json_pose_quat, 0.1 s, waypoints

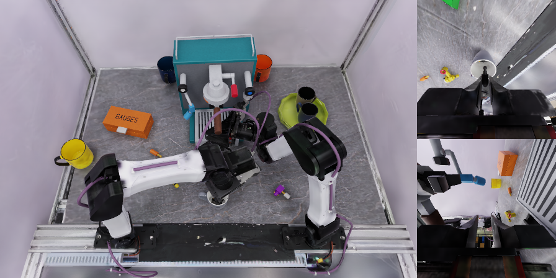R 316 30 141, 24 97 1, 0 1 -100, 32. L 112 4 115, 9 -17 -98, -86 -51 1, 15. Camera -162 11 952, 49 3 -87, 1 -100 -2
{"right": {"position": [0.316, 0.030, 0.141], "rotation": [0.704, -0.700, 0.086, -0.084], "gripper": 0.032}, "left": {"position": [0.112, 0.004, 0.115], "rotation": [0.051, 0.864, -0.494, 0.081], "gripper": 0.015}}

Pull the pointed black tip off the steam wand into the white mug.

{"right": {"position": [0.316, 0.030, 0.140], "rotation": [0.702, -0.702, 0.086, -0.086]}, "left": {"position": [0.111, 0.008, 0.097], "rotation": [0.048, 0.864, -0.495, 0.076], "gripper": 0.000}}
